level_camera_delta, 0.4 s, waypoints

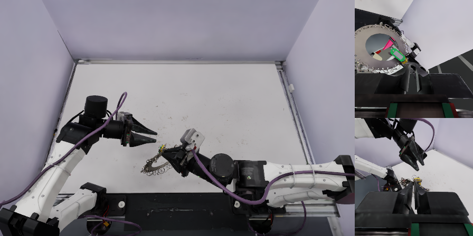R -32 647 268, -85 8 52, 52 8 85, 2. L -77 633 319, 94 33 7, 18 -67 72, 15. Camera 946, 0 86 52, 100 0 0

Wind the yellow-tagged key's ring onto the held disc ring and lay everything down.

R499488503499503503498 L498497482496508498499
